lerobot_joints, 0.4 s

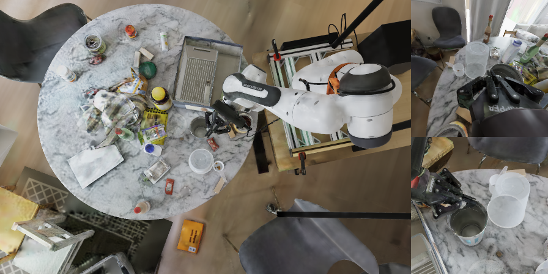R joints -77 -33 87 -165 135 116 33, 445 100 127, 65 52 -55, 68 -73 10, 7. Camera 493 285 1356, -3 -14 -99, -98 19 0
{"j1.pos": -77.4, "j2.pos": -32.7, "j3.pos": 86.8, "j4.pos": -164.6, "j5.pos": 134.9, "j6.pos": 116.0, "j7.pos": 33.0, "grip.pos": 8}

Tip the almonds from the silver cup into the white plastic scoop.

{"j1.pos": -77.4, "j2.pos": -32.1, "j3.pos": 87.5, "j4.pos": -165.0, "j5.pos": 134.3, "j6.pos": 117.4, "j7.pos": 32.3, "grip.pos": 7}
